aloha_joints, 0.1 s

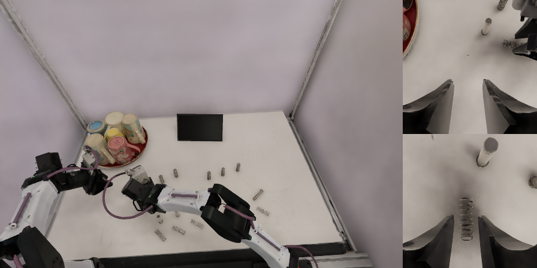R joints 64 133 103 -21 24 25, 293 181 27, 60 34 -72, 50 -86 1, 31. L joints 22 80 59 -40 52 55, 317 310 149, 53 -64 -56, -76 -65 2, 36. Camera -105 -46 859, 66 -1 -75, -5 -100 -3
[0.386, 1.394, 1.021, -0.696, 0.903, 0.960, 0.42, 1.120, 2.327, 1.794, -0.371, 0.411, 0.442, 0.36]

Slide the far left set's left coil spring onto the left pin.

[0.386, 1.394, 1.022, -0.697, 0.903, 0.960, 0.42, 1.120, 2.333, 1.765, -0.331, 0.405, 0.435, 0.27]
